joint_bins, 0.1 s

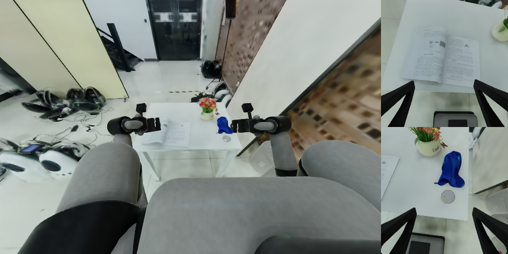R joints 13 23 12 -146 40 82 14, 495 -222 226, 70 8 -71, 11 -99 0, 85. L joints 13 15 25 -143 49 86 18, 490 276 232, 70 -5 -71, 7 -99 14, 89. Torso joints 684. Base. Camera 63 58 661, 70 0 -72, -1 -100 0

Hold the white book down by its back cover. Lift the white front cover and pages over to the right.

129 130 119 128 125 120 126 225 130 119 131 129 118 128 117 253 128 128 128 128
